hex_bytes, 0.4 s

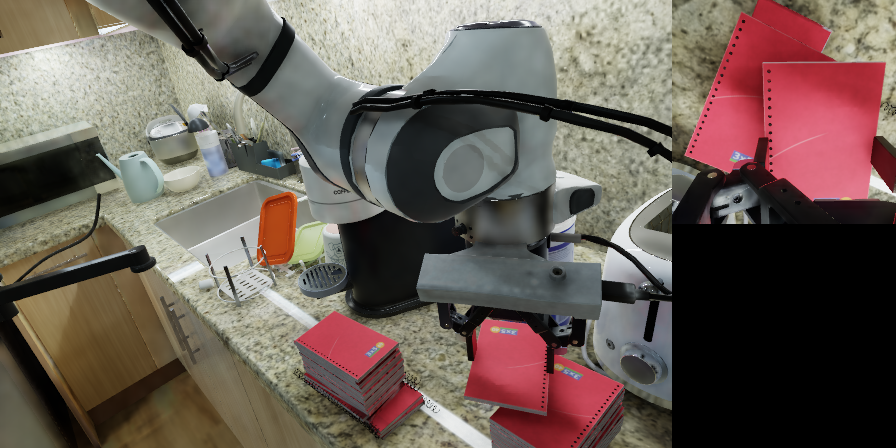R 118 380 376, 0 100 0, -90 0 43, 76. Camera 498, -9 43 90, 98 20 0

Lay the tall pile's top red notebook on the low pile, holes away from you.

781A607FA7F47F9536967
